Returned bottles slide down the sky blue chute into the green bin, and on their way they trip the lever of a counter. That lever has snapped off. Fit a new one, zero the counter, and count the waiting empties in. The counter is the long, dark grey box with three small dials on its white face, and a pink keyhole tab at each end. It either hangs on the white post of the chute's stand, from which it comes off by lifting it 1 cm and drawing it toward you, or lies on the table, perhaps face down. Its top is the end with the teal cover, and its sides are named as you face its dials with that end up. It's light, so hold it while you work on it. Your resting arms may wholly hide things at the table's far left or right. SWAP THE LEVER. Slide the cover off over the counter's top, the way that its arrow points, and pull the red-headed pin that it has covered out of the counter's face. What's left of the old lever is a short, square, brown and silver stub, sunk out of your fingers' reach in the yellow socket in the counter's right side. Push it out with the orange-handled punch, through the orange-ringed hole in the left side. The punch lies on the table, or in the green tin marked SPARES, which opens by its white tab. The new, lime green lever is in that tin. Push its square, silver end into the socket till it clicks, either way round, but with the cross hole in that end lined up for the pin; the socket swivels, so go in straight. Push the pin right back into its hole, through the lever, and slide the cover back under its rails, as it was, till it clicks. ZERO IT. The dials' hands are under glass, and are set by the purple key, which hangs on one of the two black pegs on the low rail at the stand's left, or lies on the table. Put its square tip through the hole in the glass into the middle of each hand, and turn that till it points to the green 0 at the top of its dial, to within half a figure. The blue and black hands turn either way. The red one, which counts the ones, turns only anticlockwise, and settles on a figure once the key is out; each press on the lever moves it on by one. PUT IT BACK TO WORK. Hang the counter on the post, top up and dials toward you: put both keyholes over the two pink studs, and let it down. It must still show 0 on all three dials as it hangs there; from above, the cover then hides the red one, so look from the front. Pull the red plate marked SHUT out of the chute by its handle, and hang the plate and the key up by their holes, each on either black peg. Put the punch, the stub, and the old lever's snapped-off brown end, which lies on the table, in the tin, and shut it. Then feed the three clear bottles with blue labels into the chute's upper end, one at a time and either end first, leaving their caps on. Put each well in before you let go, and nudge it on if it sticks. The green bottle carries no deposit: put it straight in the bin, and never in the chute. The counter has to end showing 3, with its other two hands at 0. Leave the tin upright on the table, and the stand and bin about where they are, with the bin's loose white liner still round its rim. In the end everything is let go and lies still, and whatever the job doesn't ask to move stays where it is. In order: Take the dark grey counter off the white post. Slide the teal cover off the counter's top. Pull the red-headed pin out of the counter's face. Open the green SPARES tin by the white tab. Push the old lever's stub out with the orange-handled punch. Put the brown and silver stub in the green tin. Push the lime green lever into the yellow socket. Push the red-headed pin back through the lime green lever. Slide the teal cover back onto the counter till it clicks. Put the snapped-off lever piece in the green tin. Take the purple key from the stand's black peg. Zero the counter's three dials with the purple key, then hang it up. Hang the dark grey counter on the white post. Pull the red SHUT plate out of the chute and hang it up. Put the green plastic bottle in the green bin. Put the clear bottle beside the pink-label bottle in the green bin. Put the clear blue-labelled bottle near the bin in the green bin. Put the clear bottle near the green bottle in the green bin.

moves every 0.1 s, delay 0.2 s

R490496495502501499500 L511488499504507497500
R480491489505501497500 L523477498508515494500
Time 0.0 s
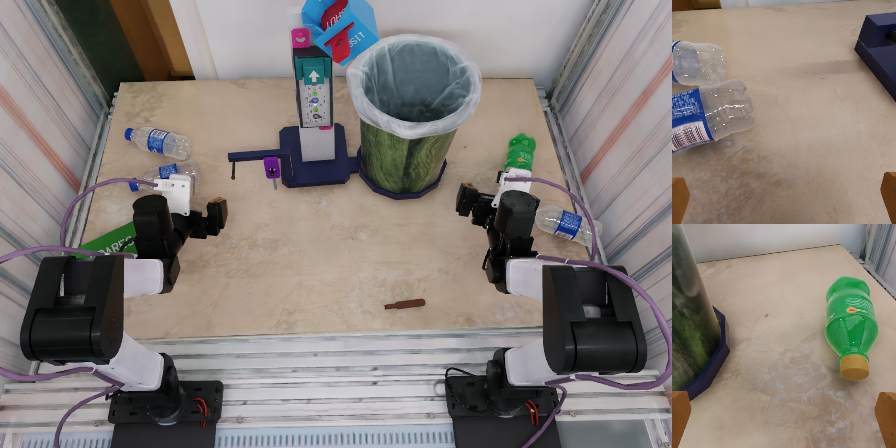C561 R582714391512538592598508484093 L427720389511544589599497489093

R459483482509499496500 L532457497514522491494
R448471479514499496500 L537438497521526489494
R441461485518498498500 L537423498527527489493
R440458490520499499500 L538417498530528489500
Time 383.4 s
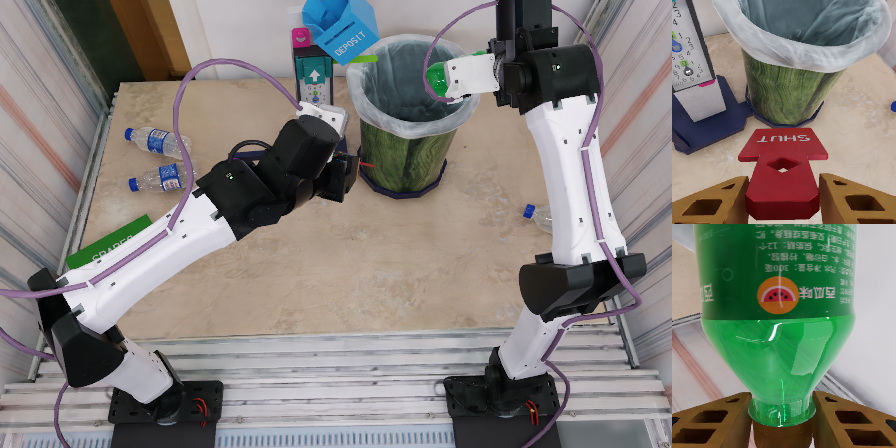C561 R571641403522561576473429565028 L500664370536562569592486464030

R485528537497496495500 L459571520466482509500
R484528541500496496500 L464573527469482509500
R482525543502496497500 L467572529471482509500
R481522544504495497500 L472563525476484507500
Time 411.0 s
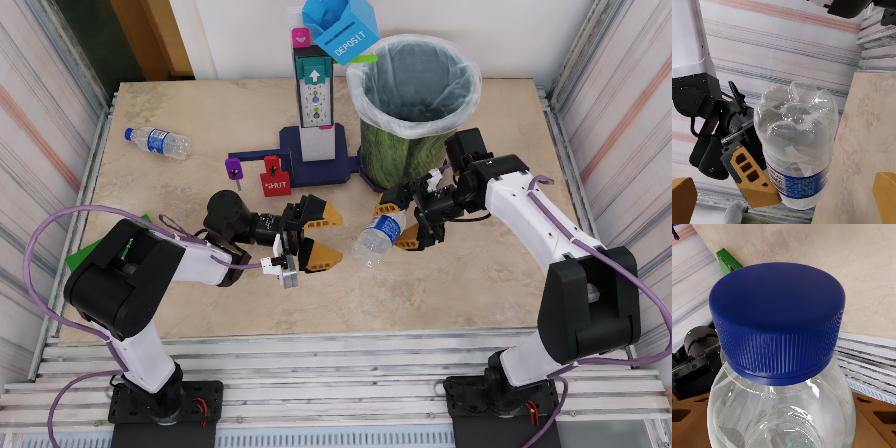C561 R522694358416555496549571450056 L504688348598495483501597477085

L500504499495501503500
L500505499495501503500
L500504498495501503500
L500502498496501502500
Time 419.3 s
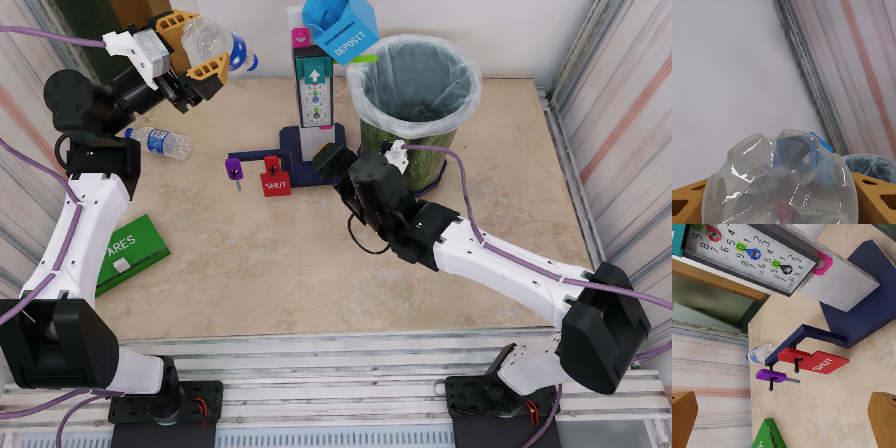C561 R502678379459540582556582488086 L460612390580472554560532427055

R498495510504505504500 L516471561462494471500
R498495508503504504500 L521488558463496475500
R498494506503503504500 L523500556464498477500
R499494503502502503500 L519511549470497483500
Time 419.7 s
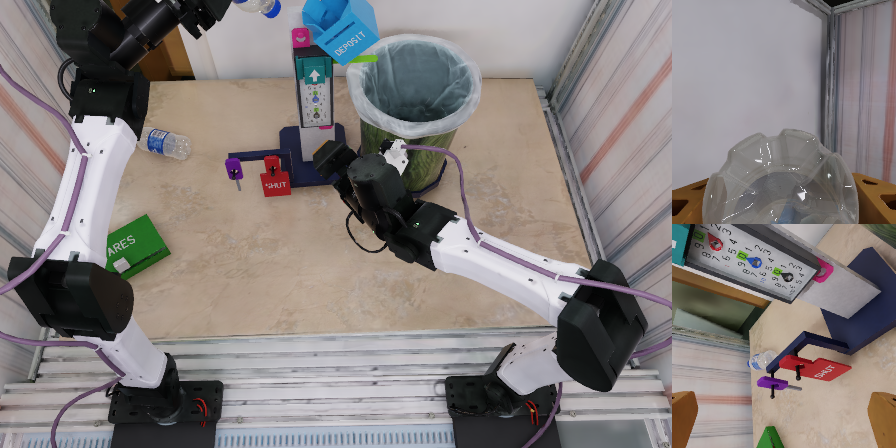C561 R502678380461539583555583487086 L466595406572469562564494423055

R499496501 L516515542477497487500
L512519530485496491500
L510519519492495493500
L508523512494495496500
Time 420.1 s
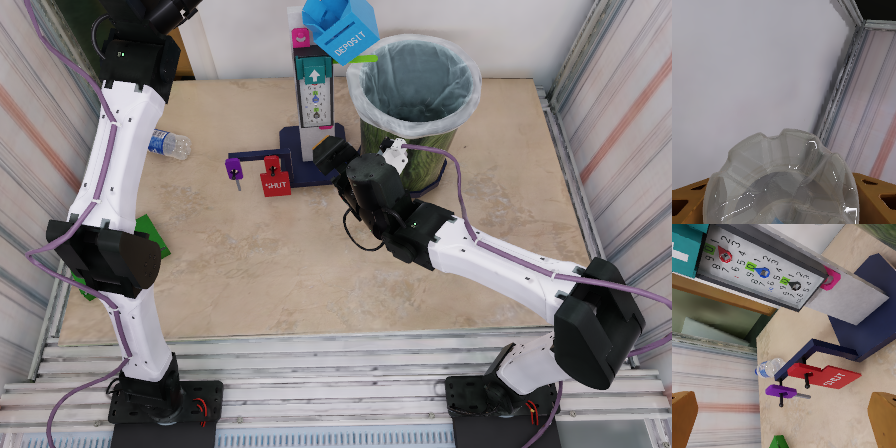C561 R502676381462536585552585488086 L474595419569474568559465427055

L507527510495495498500
L501510502500496498500
L496489494505496497500
L494474488509496497500
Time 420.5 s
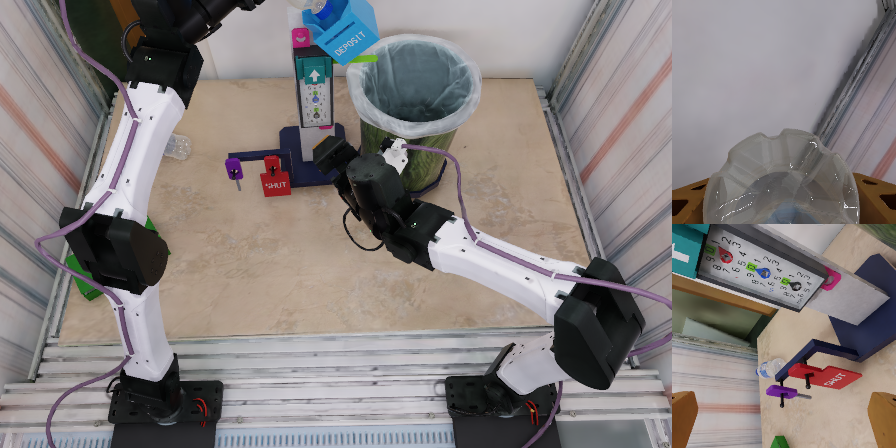C561 R502676381462535585552585488086 L479610426568483572559454434055

L494471487509496497500
L494474487508496498500
L494475487508497498500
L495477488507497498500
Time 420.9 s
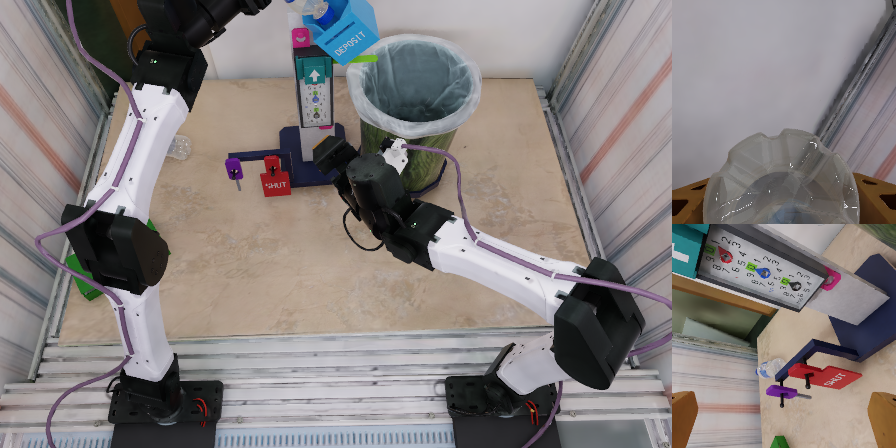C561 R502676381462535585552585488086 L479611427567483572559453434055

L496482491506498499500
L499492496503499500500
hold
L501507504
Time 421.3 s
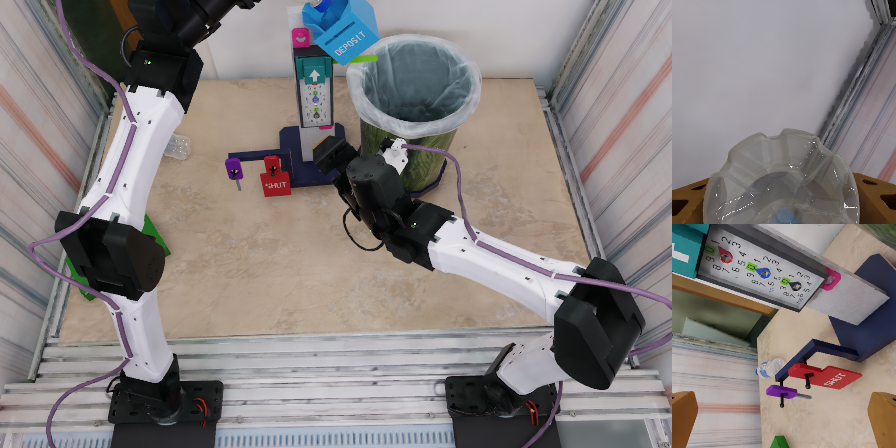C561 R502676381462535585552585488086 L477604423565476572559456432055

L501507504
L501507504
L501507504
L501507504
L501507504
L501507504
L501507504
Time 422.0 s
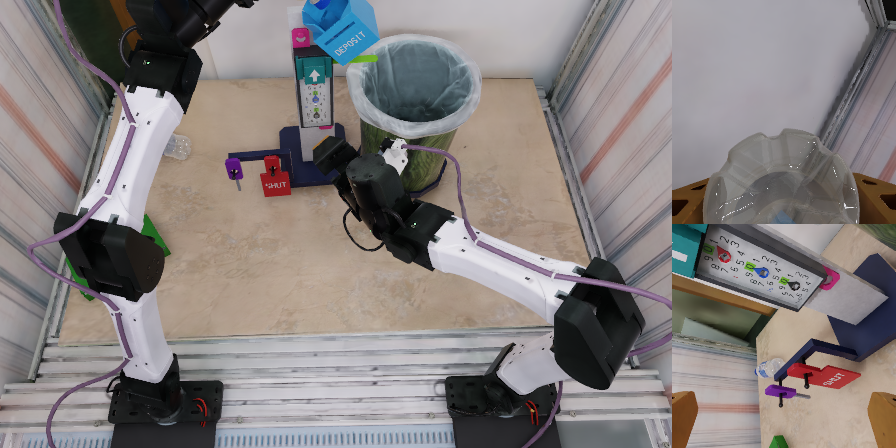C561 R502676381462536585552584488086 L477603423564475572560457432055

L501507504
L504510504499499502500
L507513504500498503500
L510516505501496504500
L511515505503495504500
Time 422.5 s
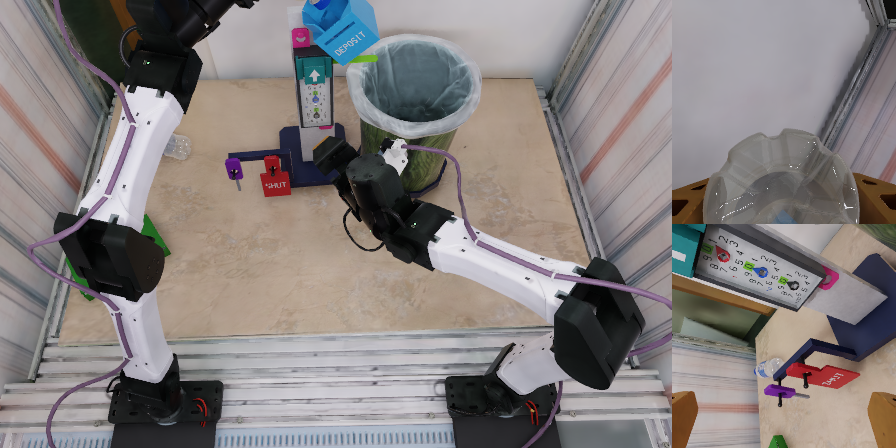C561 R502677381462536585552584488086 L477604423564476572560458432055

L510510502504495503500
L508506501505496501500
L507502499506497500500
L507498498507498498500
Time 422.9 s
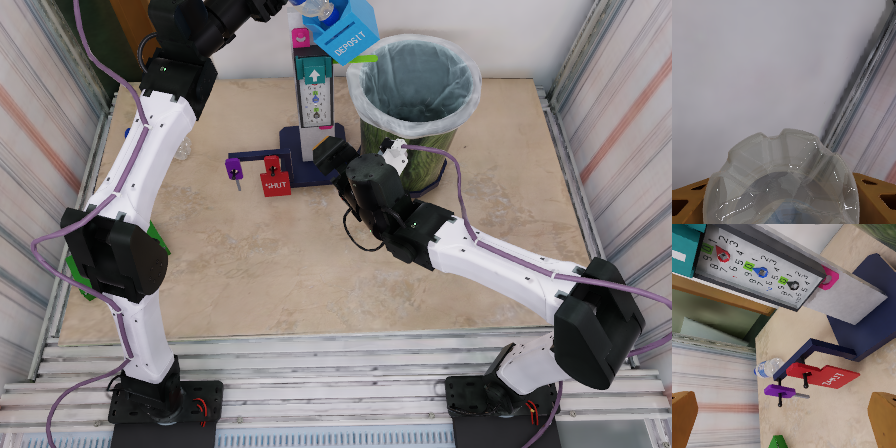C561 R502677381462536585552584488086 L482612425564481575564459435055

L508497497507498498500
L508498497507498498500
L508500498506498498500
L507499498506498498500
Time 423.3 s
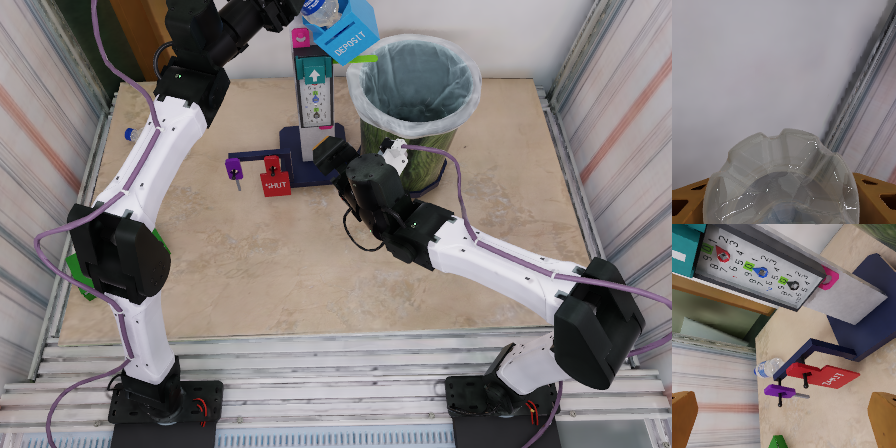C561 R502677381462536585552584488086 L486617426564482575565460435055

L503495498506498498500
L503495498506498497500
L503495499506498497500
L505497499506499497500
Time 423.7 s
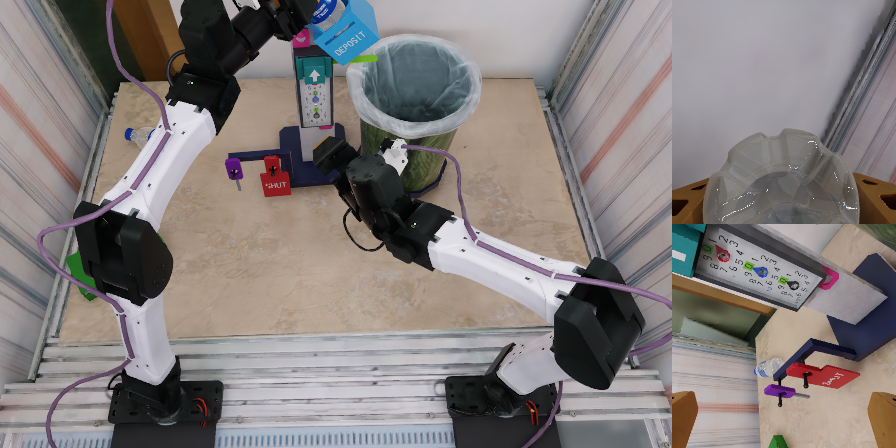C561 R502677381462536585552584488086 L489620426564482575565461435055

L503495499506499498500
L503495499505499498500
L503497500505499498500
L505500500504499498500
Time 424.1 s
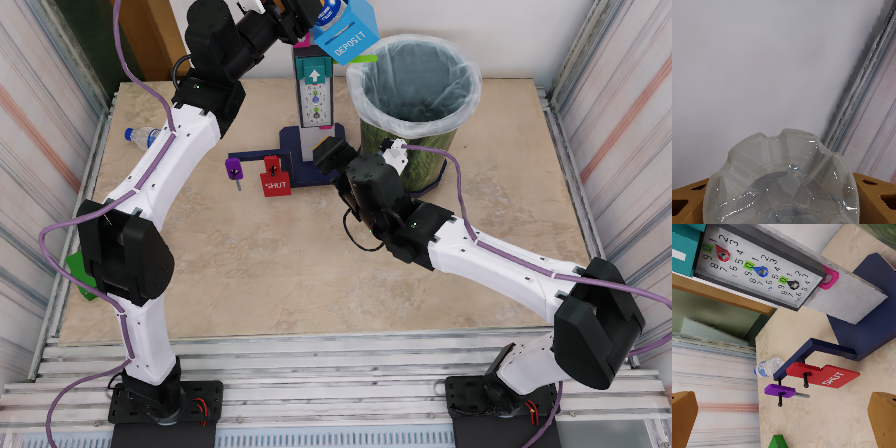C561 R502677381462536585552584488086 L490621425563481575565461435055

L506502500504499498500
L504500501504499498500
L502497501504499498500
L500496501504499498500
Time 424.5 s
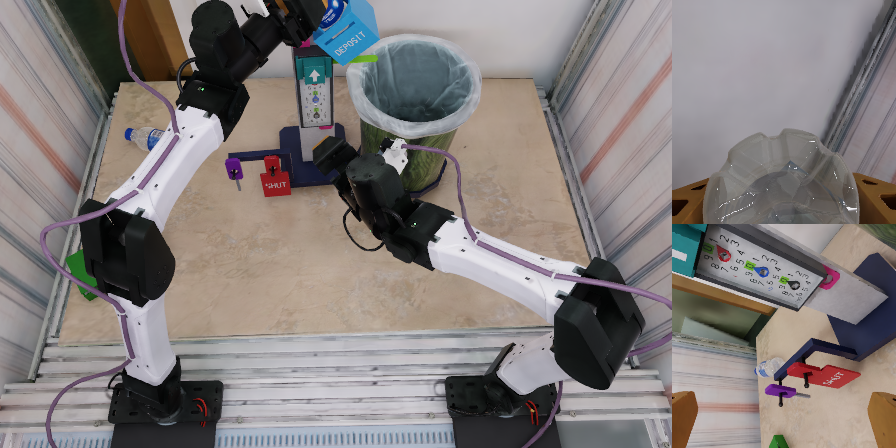C561 R502676381462536585552584488086 L492623425563480575566462435055

L500496501504499498500
L500496501504499498500
L500497501504500498500
L500498501503500498500
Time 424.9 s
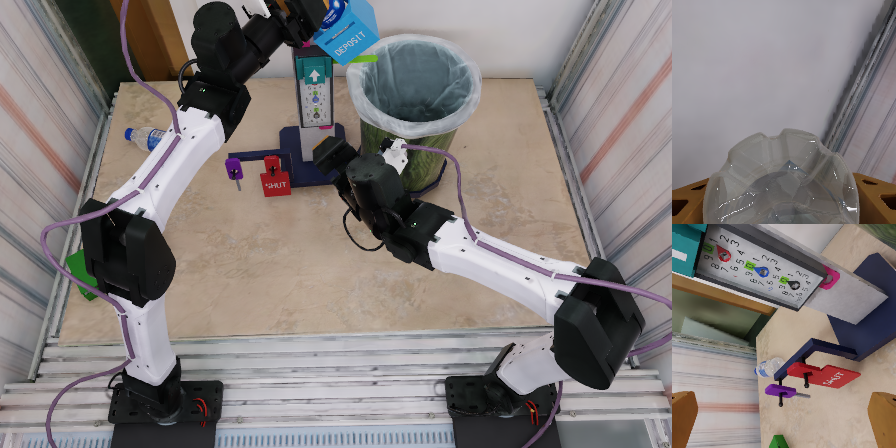C561 R502676381462536585552584488086 L492622425563480575566462435055

hold
L501501502
L501503502
L501503502
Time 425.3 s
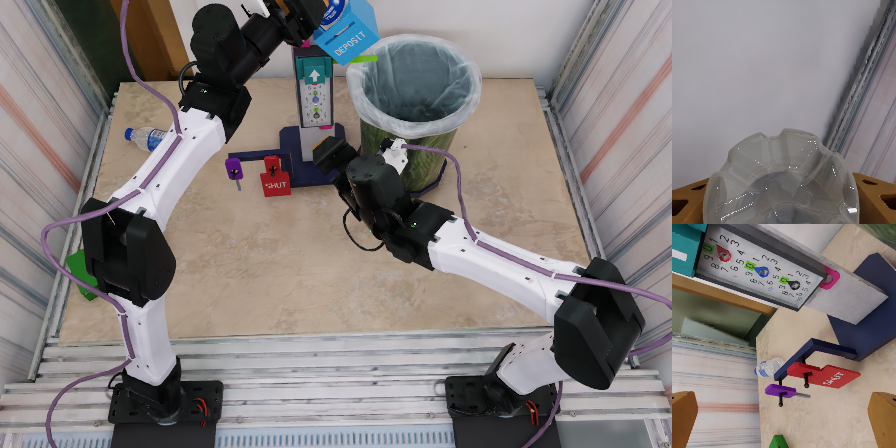C561 R502676381462536585552584488086 L492621425562476575565463434055

L501502501
hold
hold
hold
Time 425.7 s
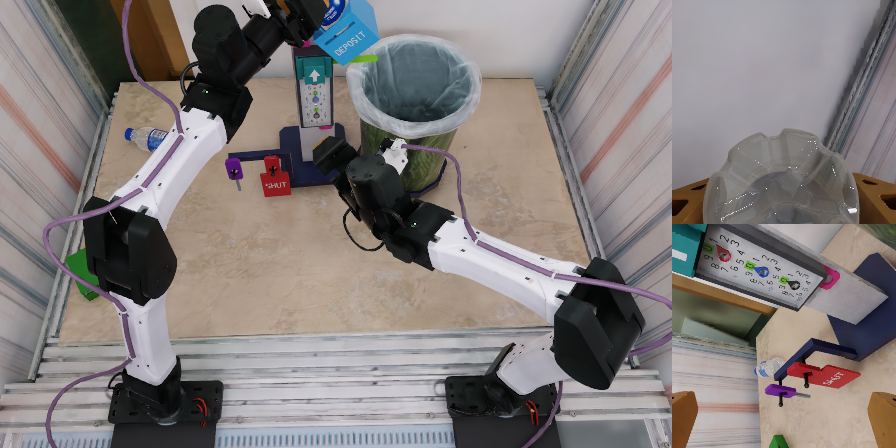C561 R502676381462536585552584488086 L492622425562476575565463434055

L500500500499500500516
L500500500499500500516
L500500500499500500510
hold
hold
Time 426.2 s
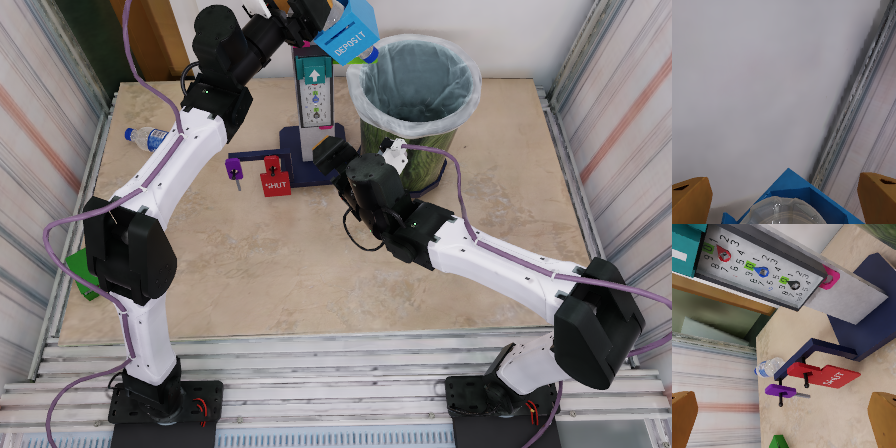C561 R502676381462536585552584488086 L492622425562476575565463434070

hold
hold
hold
hold
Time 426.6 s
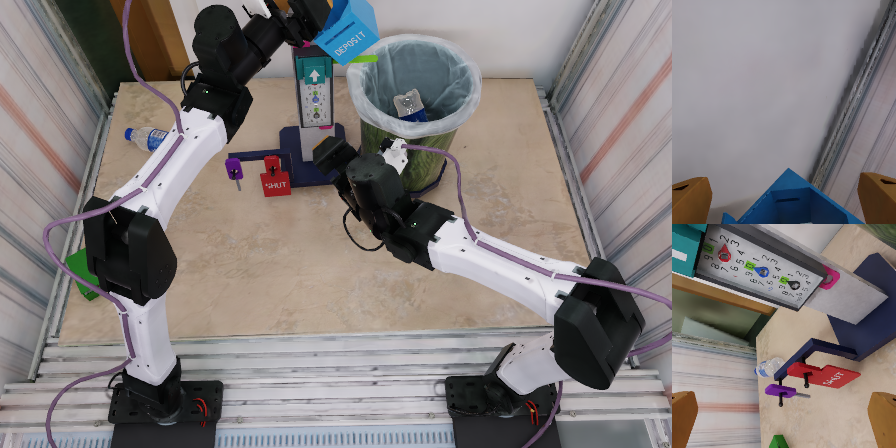C561 R502676381462536585552584488086 L492622425562476575565463434070

hold
L491503490
L483507480
L474516473499499506500
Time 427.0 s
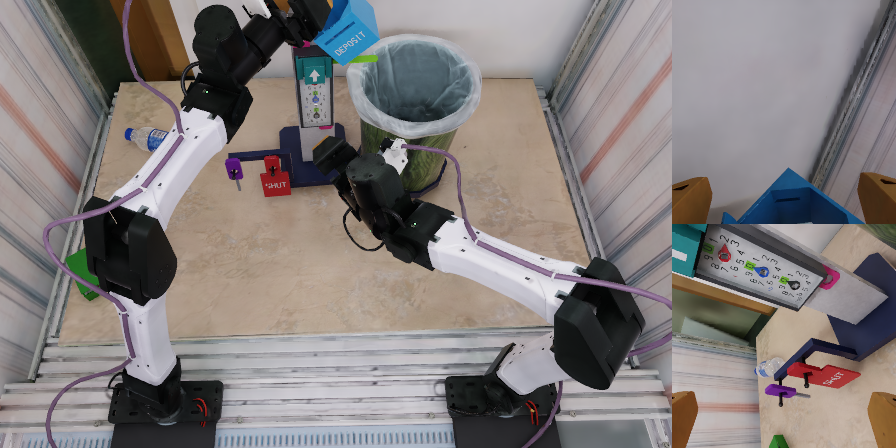C561 R502676381462536585552584488086 L492622426562476575565463434070

L470515466500499510500
L470522471499500520500
L470528476498500529500
L467533479498501536500
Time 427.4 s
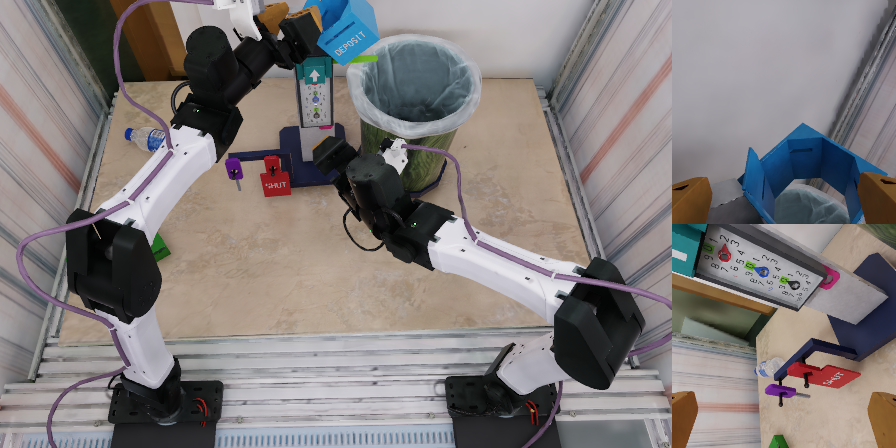C561 R502676381462536585552584488086 L487631420561484578569463438070

L464540480497502540500
L461547482496503543505
L458551484496504544505
L456551487496506544500
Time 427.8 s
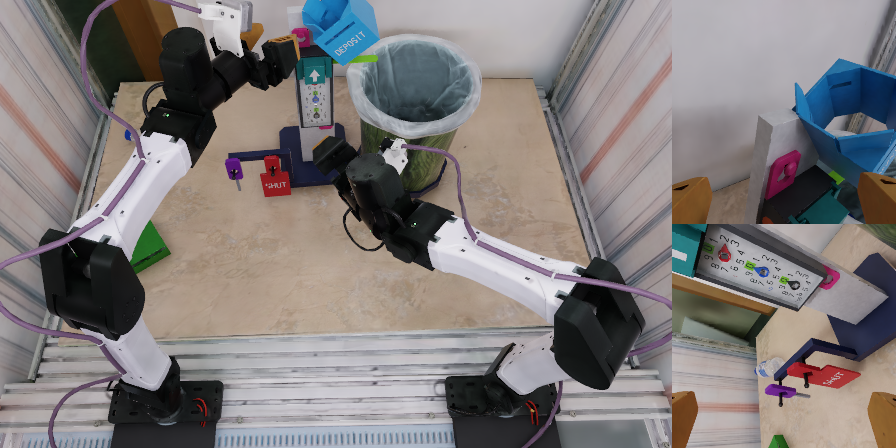C561 R502676381462536585552584488086 L476641417560507580580483442071

L454545490497508543500
L451539495499511542500
L451539502499513541500
L449550509496514541500
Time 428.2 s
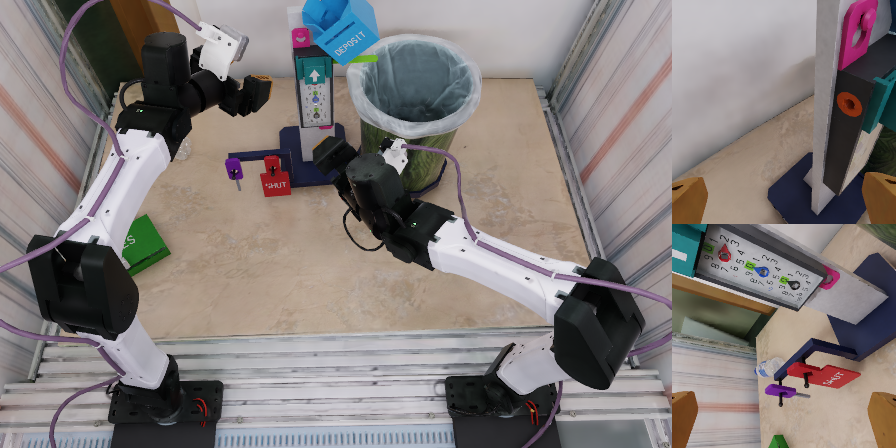C561 R502676381462536585552584488086 L462658417551537578581512442074

L448559511493514541500
L446560511492514541506
L443557511492514541506
L442553512492515541500
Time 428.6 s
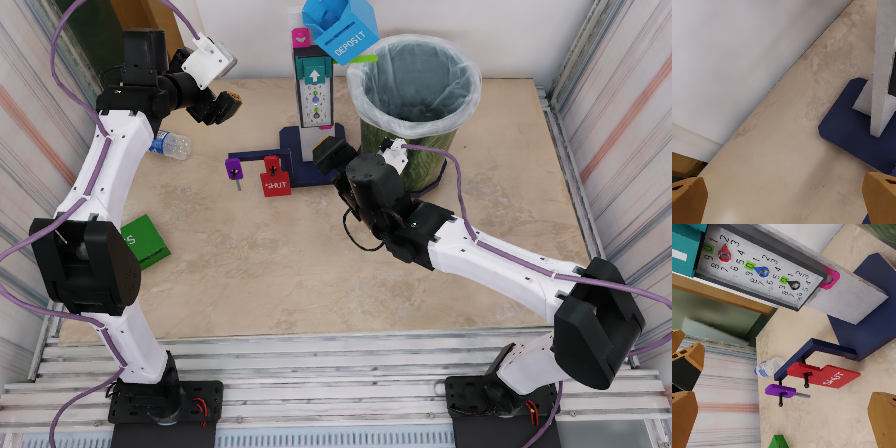C561 R502676381462536585552584488086 L446672422539558572565538434076

L442553512491516541500
L446553510489517540500
L448553508488518539500
L453552505486519538500
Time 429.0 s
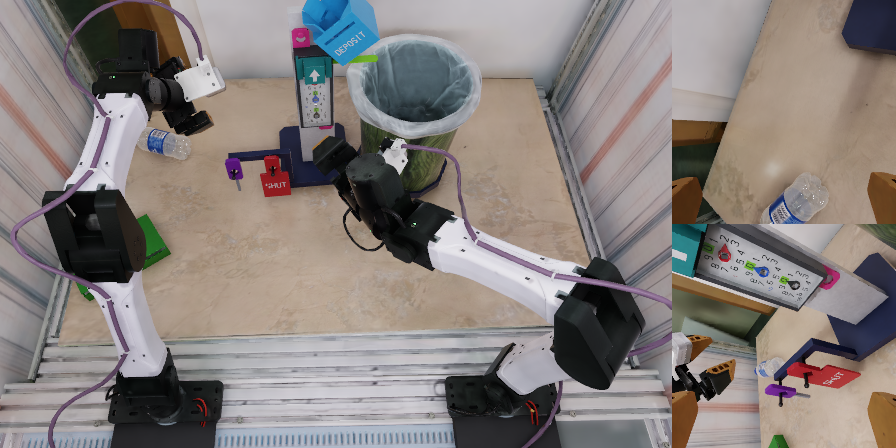C561 R502676381462536585552584488086 L429689428521575563539552424080

L455551502485520537500
L459548500484521536500
L462547497482521534500
L470543496483519529500
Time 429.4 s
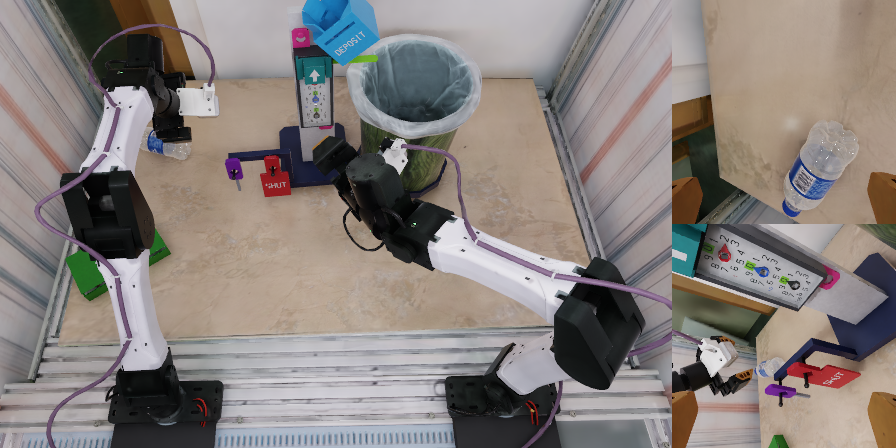C561 R502676381462536585552584488086 L418705433501586551506551414080

L478540494484517523500
L484533493487512516500
L486527495490507511500
L490517495493504506500
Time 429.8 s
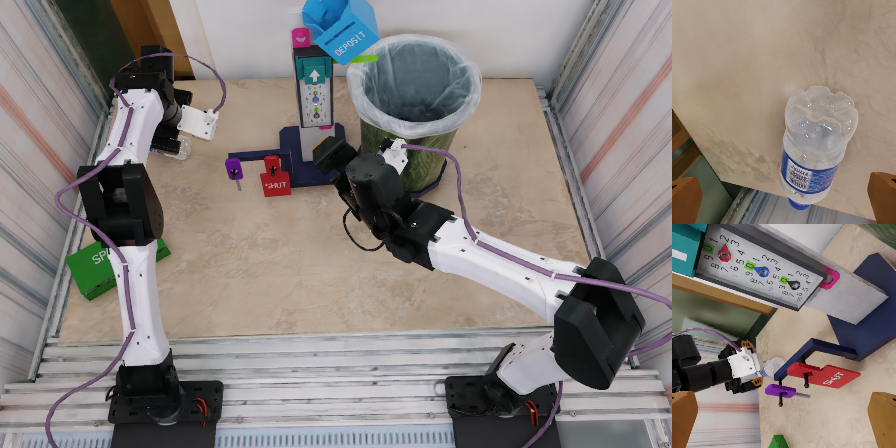C561 R502676381462536585552584488086 L410718434486590541480538410080

L493509495495503504500
L495505494496503502500
L496504494496502501500
L497504494496502501500
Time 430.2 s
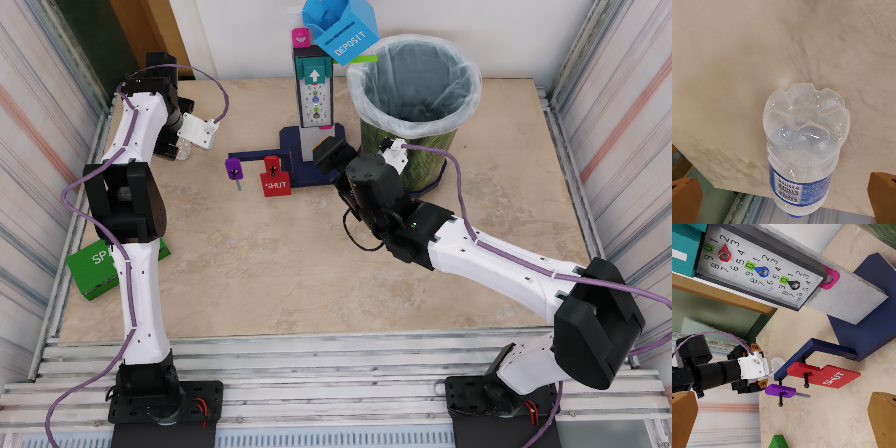C561 R502676381462536585552584488086 L408723434481591537474532409080

L496504495496502501500
L497504495497501500500
L498504495
L500504496
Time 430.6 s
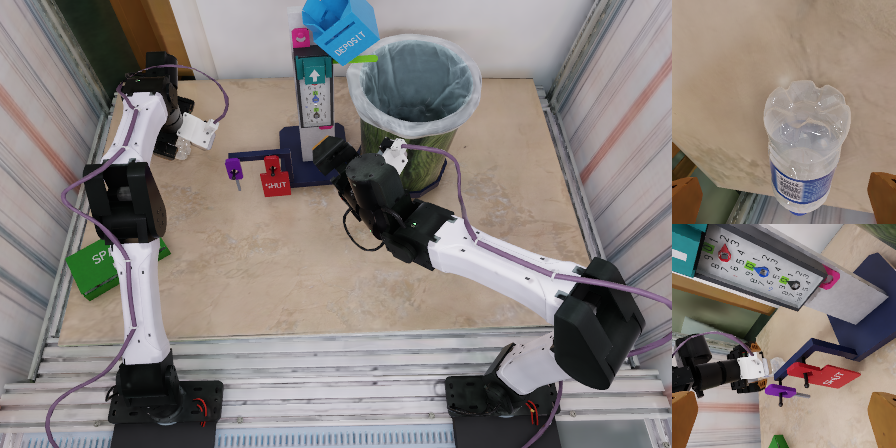C561 R502676381462536585552584488086 L408722434481591538473532409080

L500504496
L499504497
L500503499
L500503499
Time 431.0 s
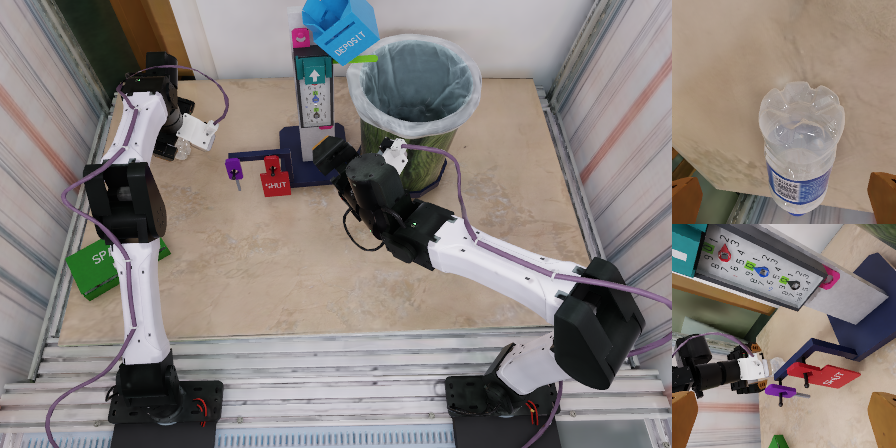C561 R502676381462536585552584488086 L408723433481591536472530409080

L500503499
L500503499
L499502499
L499502499
L499502499
L499502499
L499502499
L500502499
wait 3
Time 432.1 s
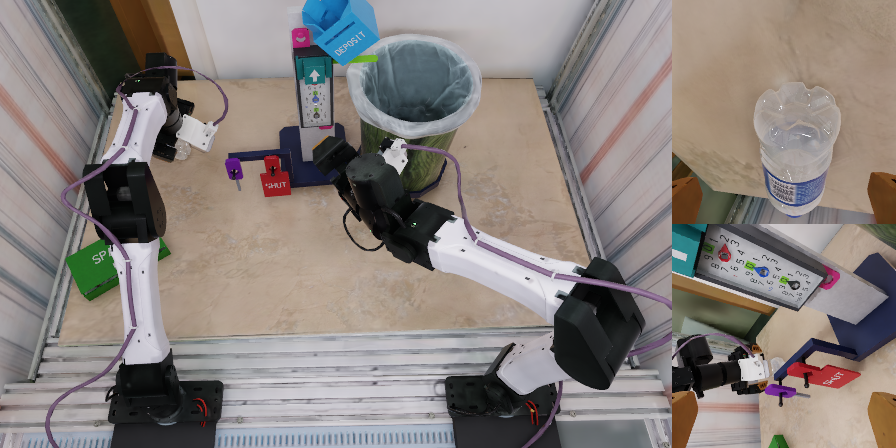C561 R502676381462536585552584488086 L408723433481591535472530409080

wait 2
L499505501
L498511502500501500500
L497516503
L496517507
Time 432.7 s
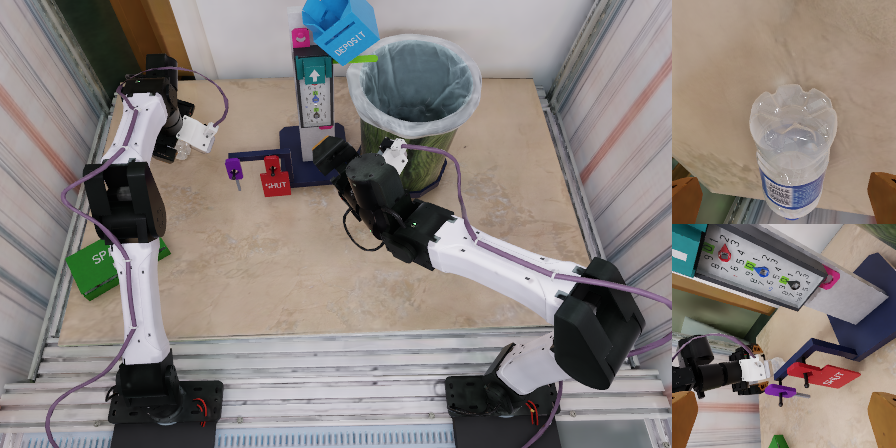C561 R502676381462536585552584488086 L408724432481592534472528408080

L497517512503502500500
L497515514504502500500
L498509514505502500500
L499507513505502500500
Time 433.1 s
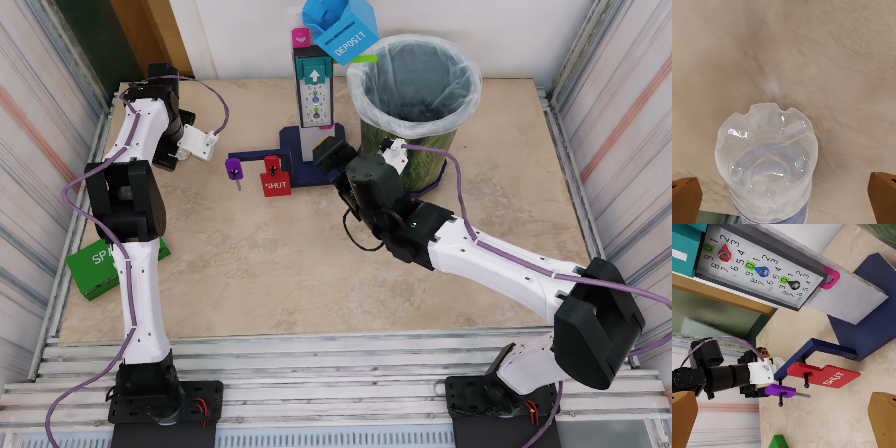C561 R502676381462536585552584488086 L407731431481593531473525407080

L499505513505502500500
L499506514505502499500
L500505512504502499500
L500505512504502499500
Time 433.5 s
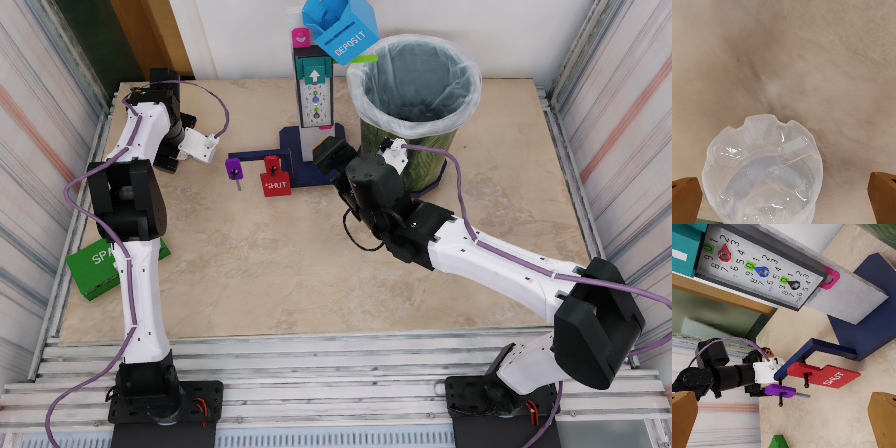C561 R502676381462536585552584488086 L406734432481593531472525407080

L500503513505502499500
L501503514505502499500
L501502514505502499500
L501500512505502499500
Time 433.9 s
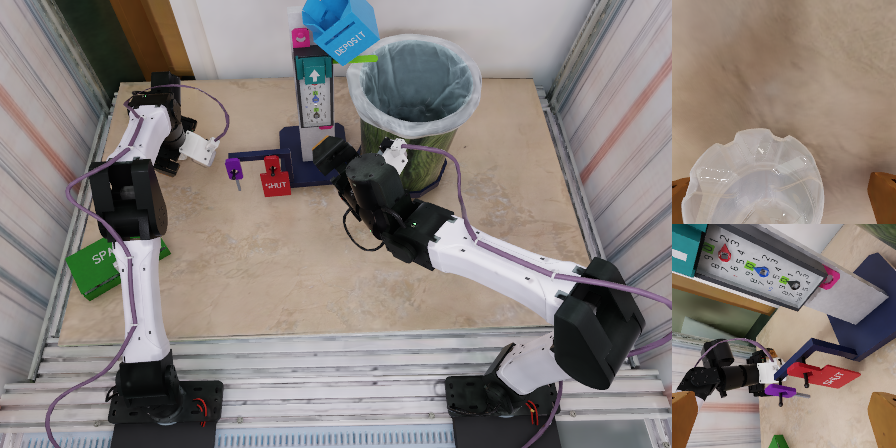C561 R502676381462536585552584488086 L405737432481593530472524407080

L501496513506502499500
L501495513506502499495
L501495513506501499495
L501496511505501499490
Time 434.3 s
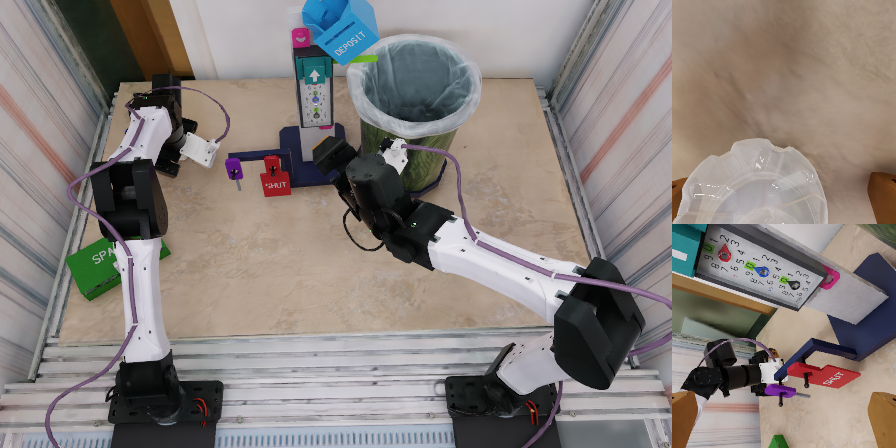C561 R502676381462536585552584488086 L405739433481593530472524407079

L502496509504501499490
L502497506503501499490
L501498504502501500490
L501499502501501500490
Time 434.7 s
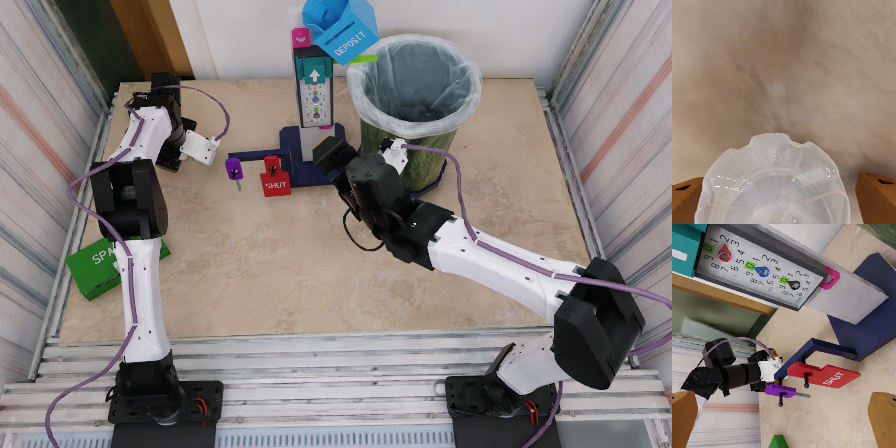C561 R502676381462536585552584488086 L405738435481592534472528408066

L500499501500500500490
L500500499500500500490
L500500499500500500490
L500500499500500500490
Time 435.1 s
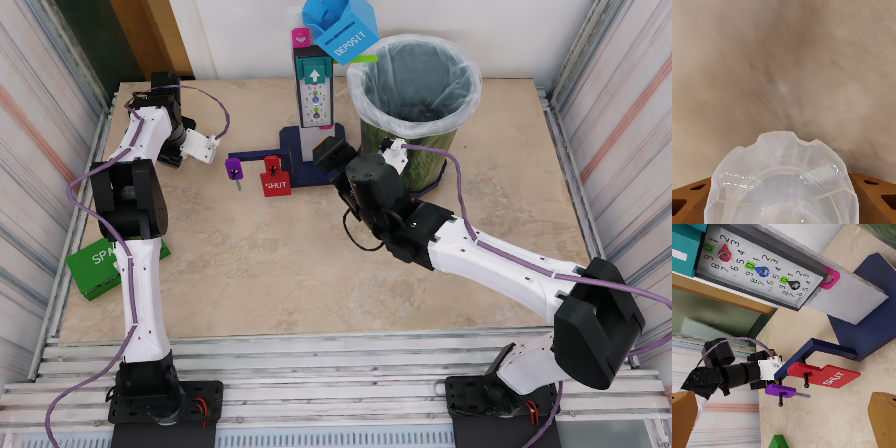C561 R502676381462536585552584488086 L406738436482592535471529409055

L500500499499500500495
L500500499499500500495
L500500499499500500495
L500500499499500500505
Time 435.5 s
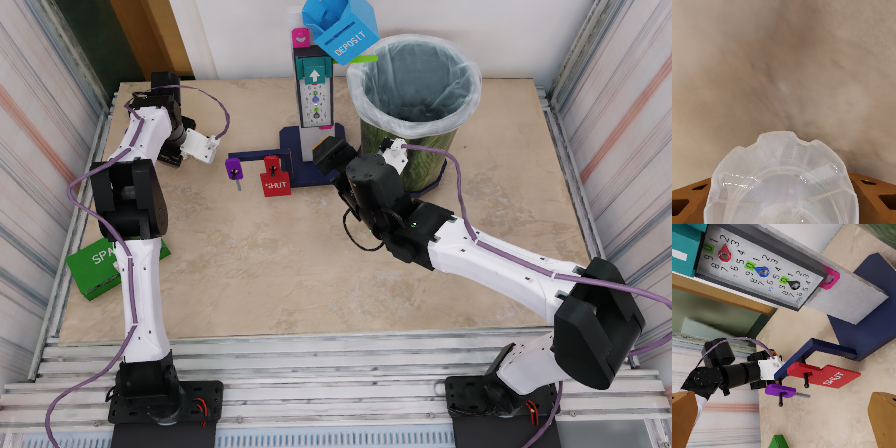C561 R502676381462536585552584488086 L406738436482592535471529409054

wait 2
L500489494497500500500
L501478489494500500500
L505459496500497496500
L509446505506493492500
L519445507511489483500
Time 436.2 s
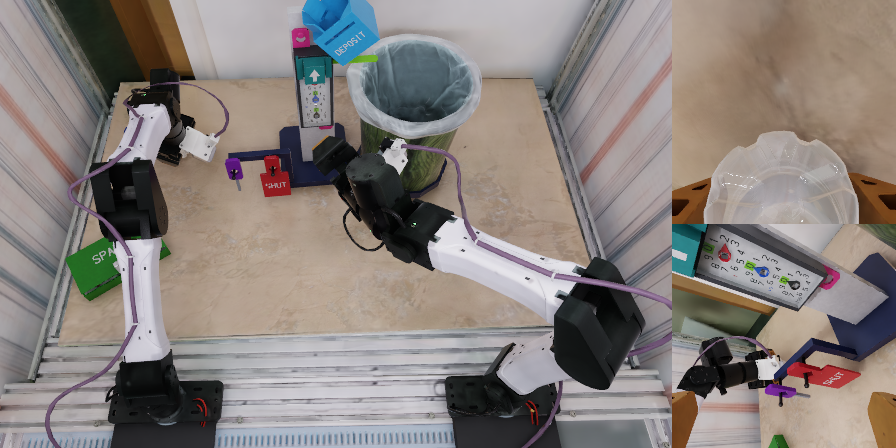C561 R502676381462536585552584488086 L406734436482592535471529409054

L527444508514485476500
L533439506516484471500
L536420508520483468500
L538399510524482467500
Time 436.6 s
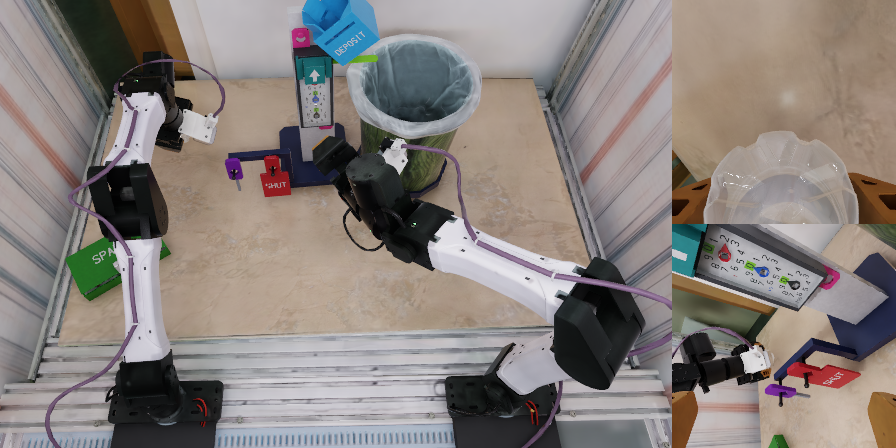C561 R502676381462536585552584488086 L410725439491591540483538409054

L540388514528482466500
L541385513529483466500
L541388510528485465500
L543388505526488464500
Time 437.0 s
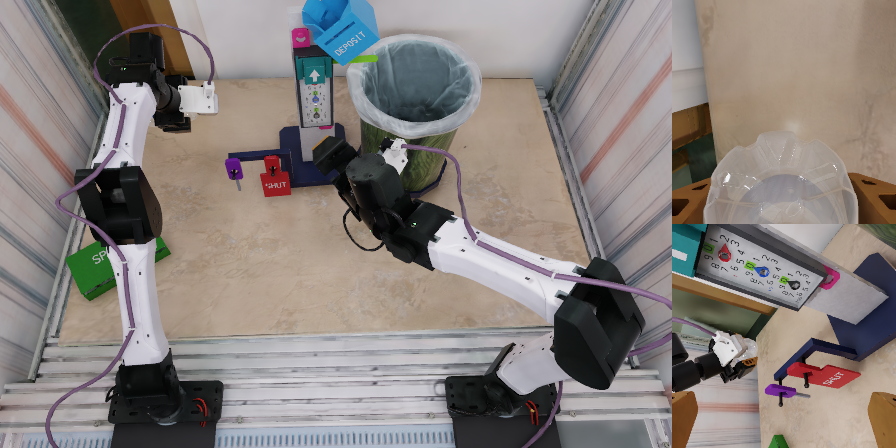C561 R502676381462536585552584488086 L417706441507584554511553416054

L545386501526490464500
L545383495525492464500
L544380490525494464500
L544378485524496463500
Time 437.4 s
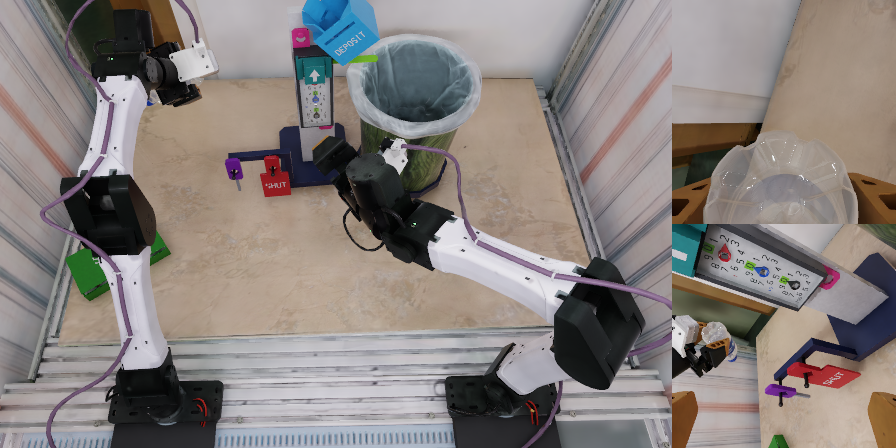C561 R502676381462536585552584488086 L426683442521568570540560430054

L543378480524498462500
L542378474522500462500
L542379470522501461500
L542378465521503460500
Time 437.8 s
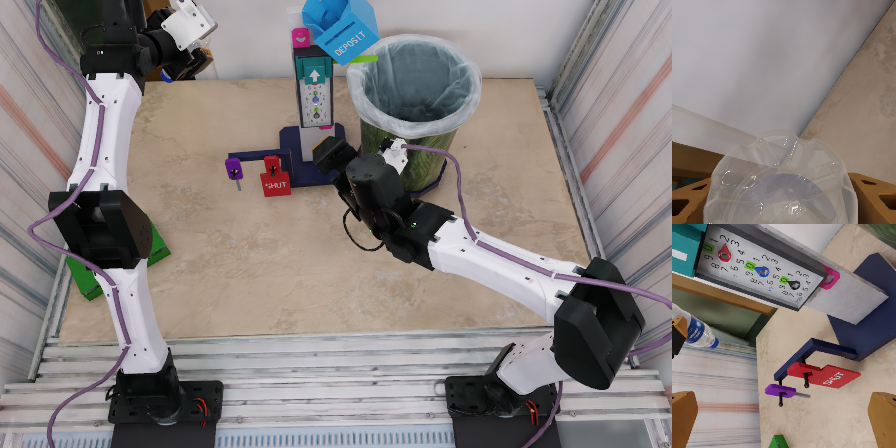C561 R502676381462536585552584488086 L436658440534548581562553443054

L541377461520505459500
L541379456518508458500
L540382453516510457500
L539388452513512456500
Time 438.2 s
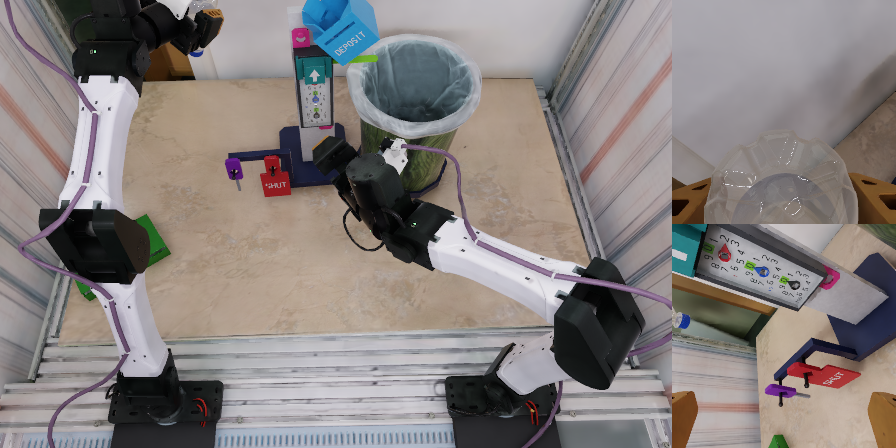C561 R502676381462536585552584488086 L447634435545524586578535449054

L538391451512513456500
L536397453509515457500
L534402455507516457500
L533416463504516460500
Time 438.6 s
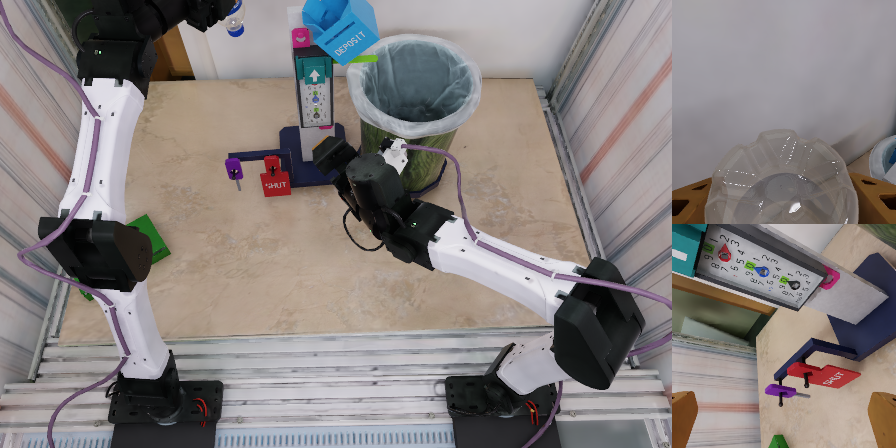C561 R502676381462536585552584488086 L457618430556504583583504444054

L533434473500517462500
L531455484499516468500
L529472494500515473500
L525488497501510480500
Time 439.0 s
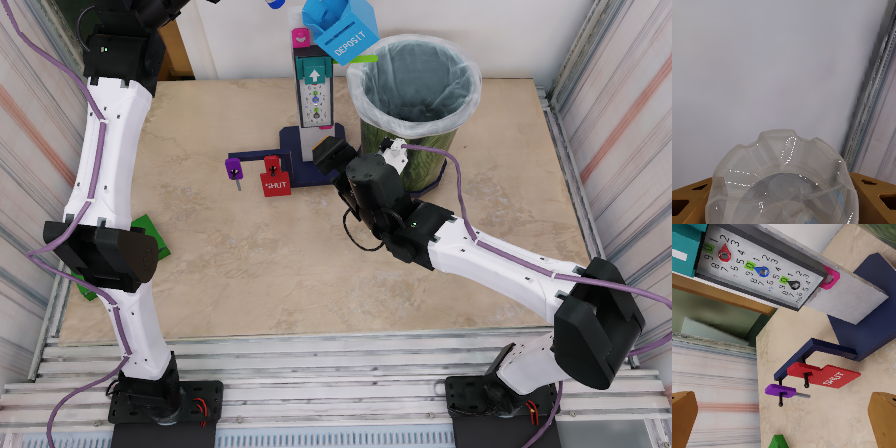C561 R502676381462536585552584488086 L467600423564484575571475434054

L523495494504507486500
L520501492504504491500
L516499488505502494500
L507484483508500495500
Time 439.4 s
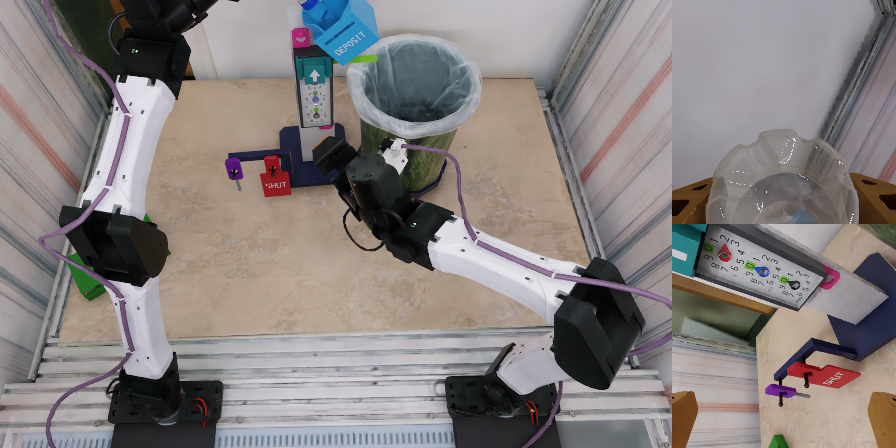C561 R502676381462536585552584488086 L475606427568480570559459431054

L500473481509499495500
L497470481509498496500
L497470481508498496500
L497470481508498496500
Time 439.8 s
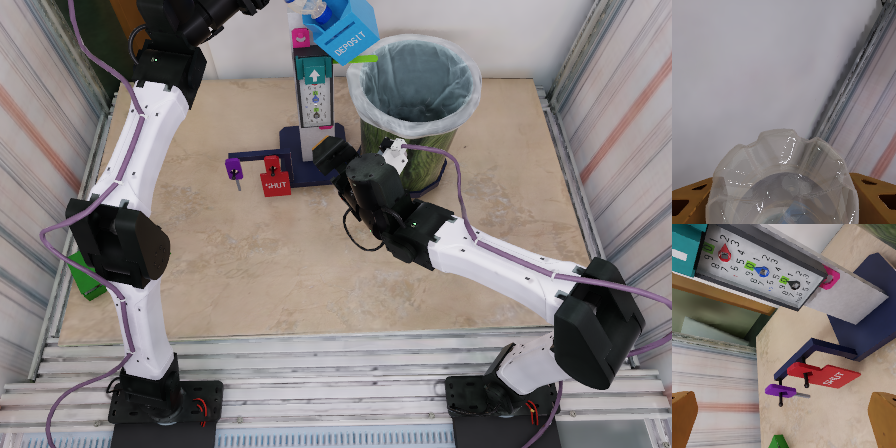C561 R502676381462536585552584488086 L478612429570480569557457430054

L497470481508498496500
L497470483508498496500
L498472484507499496500
L499478488506499497500
